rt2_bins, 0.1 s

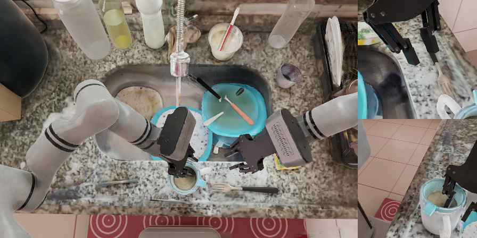R 316 -125 276, -22 60 -77, 94 34 0, 27. L 307 -22 235, -22 -53 -82, -95 32 5, 30. Camera 223 3 909, 29 1 -96, 1 -100 0

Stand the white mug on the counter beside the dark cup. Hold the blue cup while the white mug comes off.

0 126 136 125 128 128 130 144 127 128 139 128 129 128 135
